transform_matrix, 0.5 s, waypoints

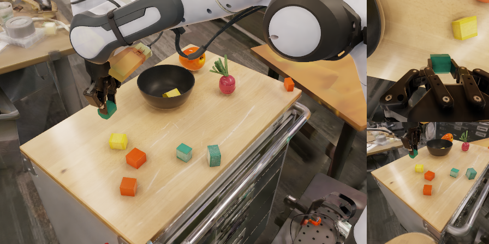R 694 86 74, 2 0 -100, -27 96 0, 37. Camera 56 544 686, 48 -58 -66, -77 -64 0
matrix: -0.963 -0.269 0.021 0.694 -0.269 0.963 0.001 0.086 -0.020 -0.005 -1.000 0.074; gripper: 0.037

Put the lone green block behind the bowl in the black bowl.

matrix: -0.956 -0.294 -0.006 0.693 -0.294 0.956 -0.001 -0.081 0.006 0.001 -1.000 0.117; gripper: 0.000
